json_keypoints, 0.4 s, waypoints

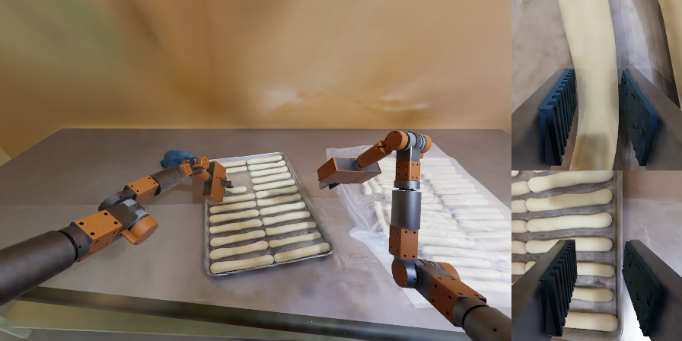R 603 -248 221, 41 27 -87, 19 -96 -21, 28. L 777 133 30, 41 -42 -81, -88 4 -47, 27. Base. Camera 57 0 726, 78 1 -63, 0 -100 0
{"right": {"points": [553.5, -280.9, 325.9, 597.9, -224.9, 226.6, 607.2, -270.9, 216.4]}, "left": {"points": [727.1, 183.8, 127.1, 756.4, 134.2, 19.3, 797.4, 132.3, 41.4]}, "base": [0.0, 0.0, 0.000]}

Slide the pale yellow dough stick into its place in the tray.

{"right": {"points": [553.8, -280.8, 328.4, 598.6, -225.2, 229.1, 607.7, -270.4, 219.1]}, "left": {"points": [725.4, 176.1, 127.4, 757.4, 128.0, 19.8, 797.5, 128.3, 41.3]}, "base": [0.0, 0.0, -0.001]}
